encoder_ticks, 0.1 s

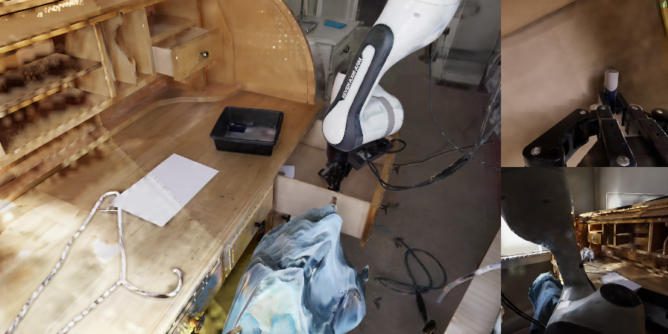R joints -10 46 -1 -123 8 171 -10, 507 -104 -131, 0 0 -100, 11 99 0, 13. Camera 148 613 525, 55 -58 -60, -73 -69 0
1940,2576,2036,648,2137,3989,1933,13

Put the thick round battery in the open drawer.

1940,2576,2036,648,2138,3989,1933,3
